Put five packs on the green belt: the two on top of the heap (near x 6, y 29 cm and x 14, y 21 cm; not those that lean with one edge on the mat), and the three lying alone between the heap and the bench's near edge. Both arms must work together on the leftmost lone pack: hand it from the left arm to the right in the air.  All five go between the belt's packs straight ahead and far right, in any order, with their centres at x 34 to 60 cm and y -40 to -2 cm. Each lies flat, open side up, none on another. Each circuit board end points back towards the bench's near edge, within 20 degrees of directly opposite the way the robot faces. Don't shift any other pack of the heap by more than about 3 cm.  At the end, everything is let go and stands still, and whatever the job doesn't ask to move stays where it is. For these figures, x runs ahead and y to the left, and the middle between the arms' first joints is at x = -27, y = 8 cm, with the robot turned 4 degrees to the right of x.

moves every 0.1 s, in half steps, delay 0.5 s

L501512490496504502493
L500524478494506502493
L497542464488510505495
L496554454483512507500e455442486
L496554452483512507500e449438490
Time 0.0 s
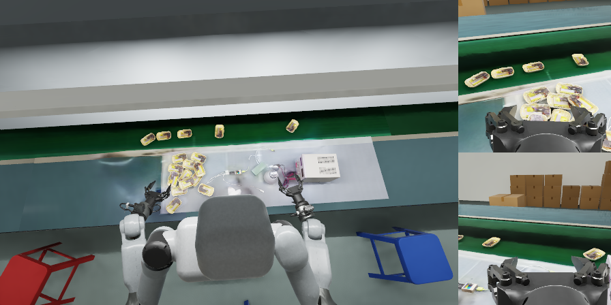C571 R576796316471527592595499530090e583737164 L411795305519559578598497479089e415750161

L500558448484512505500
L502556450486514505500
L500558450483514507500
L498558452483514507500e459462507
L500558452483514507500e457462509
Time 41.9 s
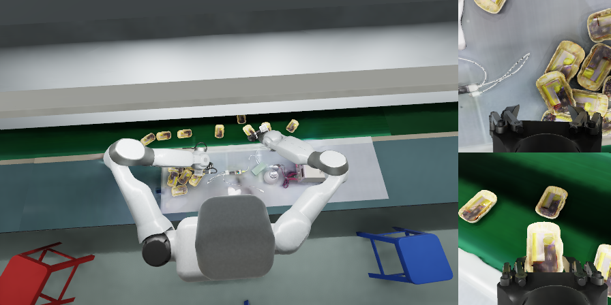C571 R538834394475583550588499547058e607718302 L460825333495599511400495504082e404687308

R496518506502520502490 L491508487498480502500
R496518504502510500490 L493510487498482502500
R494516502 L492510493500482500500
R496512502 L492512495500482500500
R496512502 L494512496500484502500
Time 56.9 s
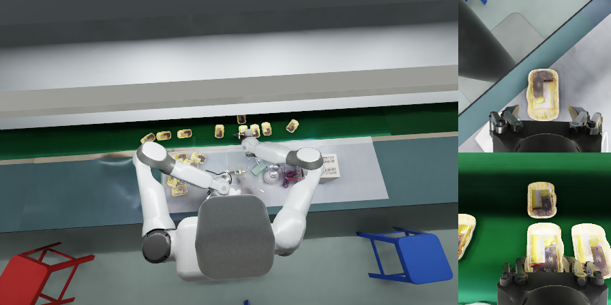C571 R525846397494581558599500511058e590731311 L481835283488598484421500561082e417714315

hold
hold
hold
R500500500500500500516 L498512498
R500500500500500500516 L496524496
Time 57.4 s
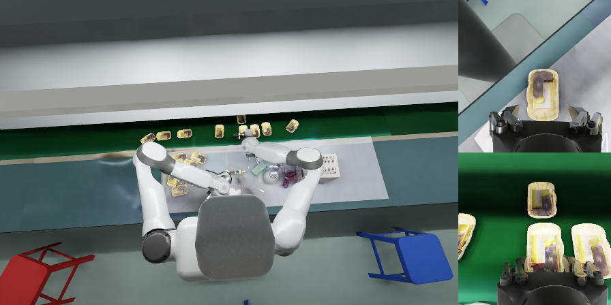C571 R525846397493581558599500511058e590731311 L481835282488598483420501561082e417714315

R500500500500500500513 L494530498
L496526500
L496522502
L496518502
L496516502
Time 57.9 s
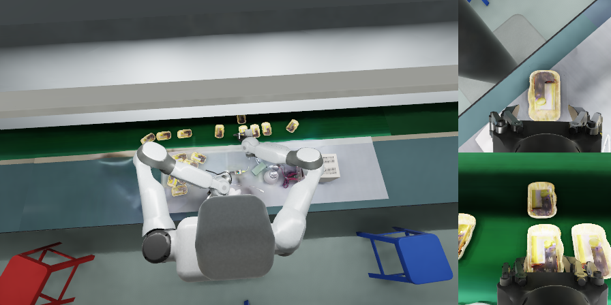C571 R525846397493581558599500511069e590731311 L481837281488598482420501560082e417715315

L498516502
L498514504
L498512504e510498503
L498514504e512498503
L495512508
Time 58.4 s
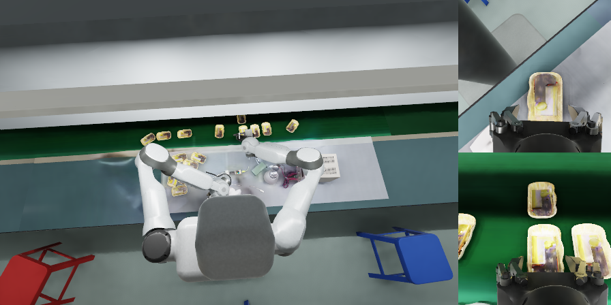C571 R525846397493581558599500511072e590731311 L480841280488598482420501560082e418719315

L497506508
L498504506
L498504506
L498504504
L500504504
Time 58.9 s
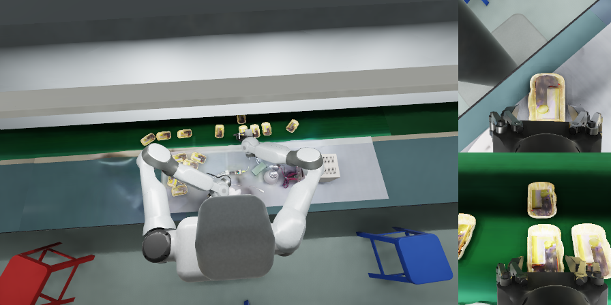C571 R525846397493581558599500511072e590731311 L480844279488598482420501560082e419719315

L500502504
hold
hold
hold
hold
R500488500500500500508 L500500500500502500460
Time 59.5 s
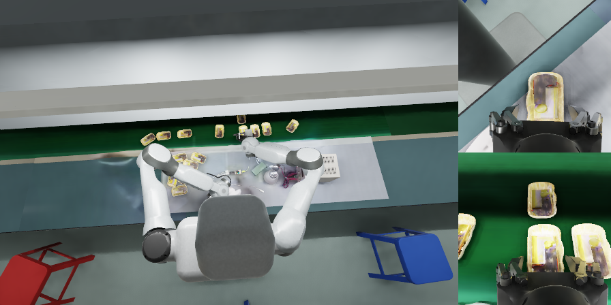C571 R525846397493581558599500511072e590731311 L480844280488598483420501560082e419719315

R500474500500500500508 L500500500500502500460
R496456494500494500506 L500500500500500500469
R495444488500490502500 L500500500500500500481
R490446477500486500500 L500486500500500500481
R488454469498482500500 L500472500500500500481
R483462461498480500500 L498454504498490500490
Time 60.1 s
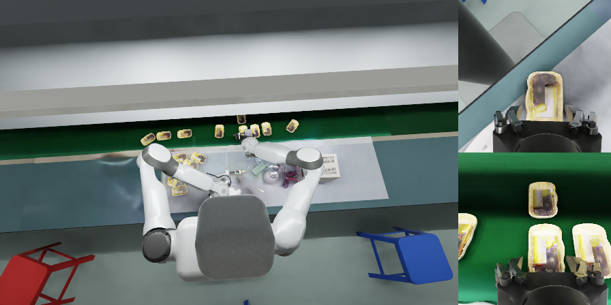C571 R524844396493581558599500512078e592729311 L480844280488598483421501561060e419719315

R485464461498482498500 L496442506498482502490
R482470454496482498500 L490446523498472502490
R477470456498480500500 L488454529496466500490
R480474454498480500500 L481466543498460502490
R482478452498480498500 L480472549498460502490
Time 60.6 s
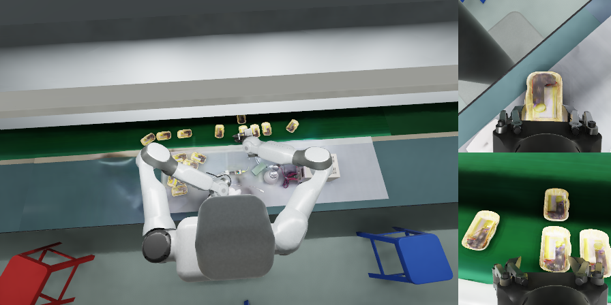C571 R520833389485582555597501526080e597723309 L479840281488598483419501559060e417716315

R478478454498480498500 L478482552498462502490
R476480452498480498500 L476488554498462500490
R478480452498480498500 L478492554496460500490
R478482452498480500500 L479494557496460500490
R478482454498480500500 L483496559496460500490
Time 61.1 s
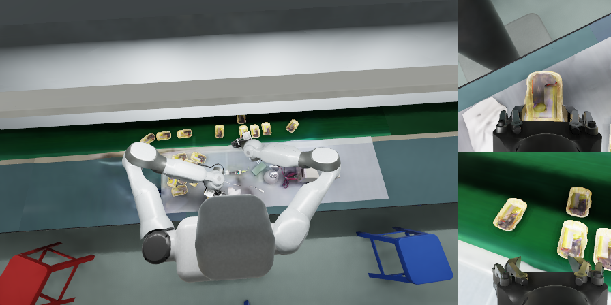C571 R514827377477584549590500543080e602717307 L475829289493597478405500532060e406708312

R478482452498482498500 L485496559496460500490
R476482452498482498500 L489496561498460500490
R474482450498480498500 L493498562498460500490
R476484452498480498500e493466508 L501500560496460498490
R474484452498480498500e487462511 L507502561496460498490
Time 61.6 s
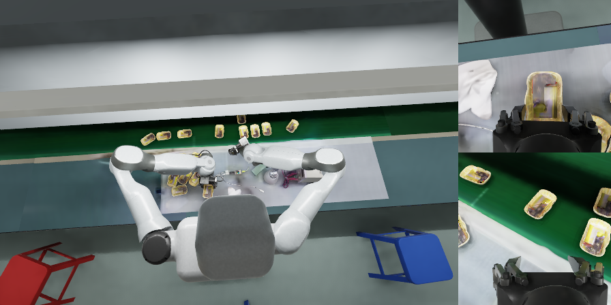C571 R507823364469585542581500559080e604713305 L469828303501596473400500499060e397706307

R472484454498478496500 L516504557496460498490
R470486451498478496500 L524504554496460498490
R468488451500480498500 L528504546496462498490
R466492449500478498500e474468518 L529502540496462498490e515506509
R468498453498478498500e466462523 L526502532496462498490e509502507
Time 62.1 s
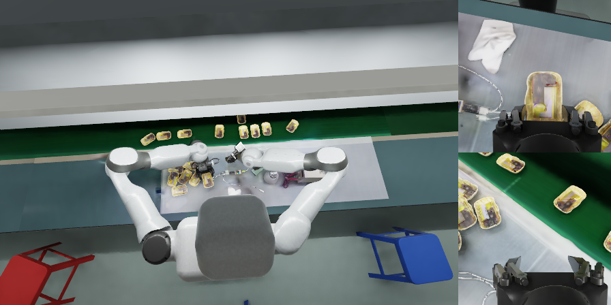C571 R500820352464587534569500572080e603709306 L468828319511596473407501464060e394707305

R471498464500478496500 L520500528496462498490
R474504472500478496500 L516498521496460498490
R476508474498478496500 L517498517496460496490
R483512487498484498500e462472521 L515496511496462496490
R486512495500488498500e460470521 L513494509496462496490e485498491
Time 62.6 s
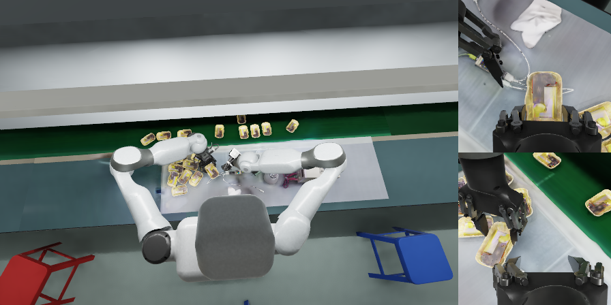C571 R492818339460588525554500584080e599703309 L474829331521595477424501434060e396710306

R494512502502492496500 L514490505498470496490e489492493
R492512501 L508490503498478498490
R492512501 L508488499498488498490
R494512500e479492510 L508486497
R496508502e479486508 L508486495
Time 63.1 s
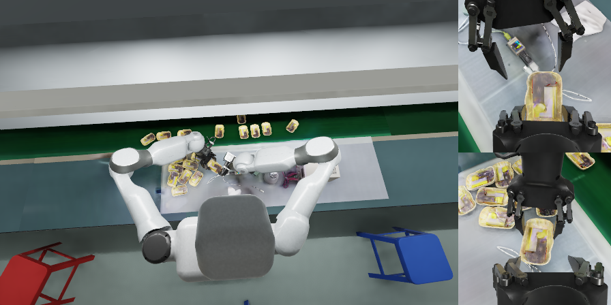C571 R487820334459589518540500591080e592699314 L477828337530594484453501412060e394712305

R498508504 L506490496
R496508506 L504494494e506486504
R498508502 L504496494e506484504
R498506500 L504498494
L504498494
